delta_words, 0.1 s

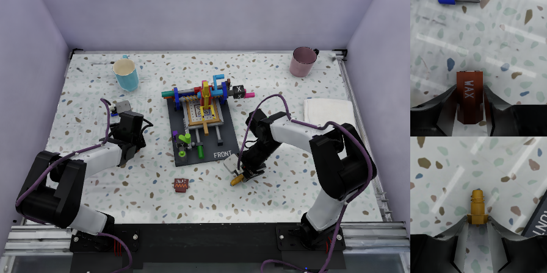R 119 929 360, -53 75 -38, -59 -1 81, 30. L -253 925 491, -24 70 67, 94 -1 34, 36. Camera 949, 0 88 48, 100 0 0

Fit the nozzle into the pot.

R right 0 close 30 L near 1 cw 1 open 20
